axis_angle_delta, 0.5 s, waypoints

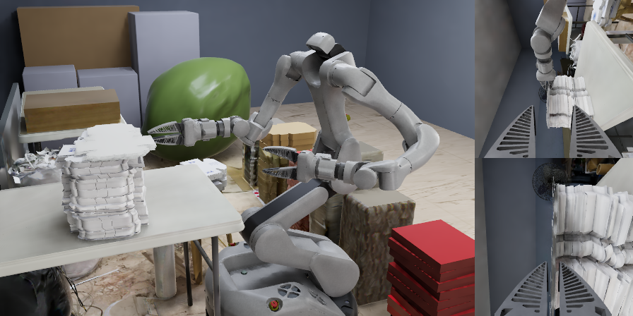R 678 -16 280, 100 0 -1, -1 -1 -100, 20. L 339 263 240, 72 -70 0, 0 0 -100, 69. Camera 965 1687 814, -32 -88 -34, -94 34 0

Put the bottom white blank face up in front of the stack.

right position: 0.5 0.3 0.3; rotation: 0.60 -0.47 -0.64 0.6; gripper: 1.9
left position: 0.0 0.0 0.0; rotation: 0.40 -0.40 0.83 0.1; gripper: 7.0
